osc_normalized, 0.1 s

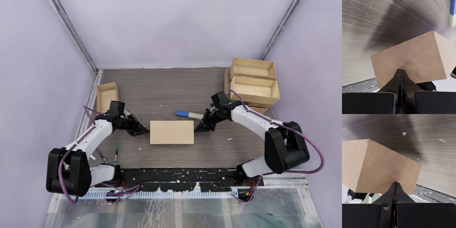R 226 -97 89, 6 59 -81, -45 -70 -55, 0. L 223 158 90, 25 -57 -78, 60 -55 59, 0. Camera -113 16 856, 49 2 -87, 0 -100 -3

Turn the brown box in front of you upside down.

[0.017, -0.005, -0.047, 0.000, 0.000, 0.000, 1.00, 0.020, 0.004, -0.045, 0.000, 0.000, -0.006, 1.00]
